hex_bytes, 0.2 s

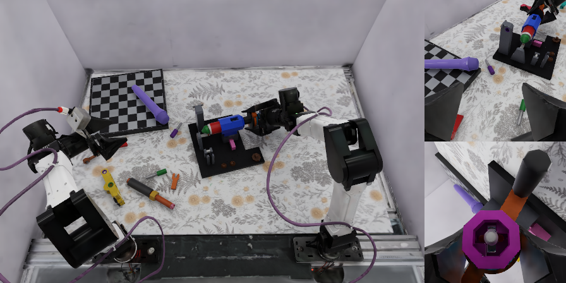R 111 875 617, -57 65 51, 19 71 -68, 57. L -301 727 478, 75 9 65, 66 -1 -75, 79. Camera 963, -2 86 51, 100 2 0

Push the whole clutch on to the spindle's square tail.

72C80B82C7E47737CF86E80080080080080080025A
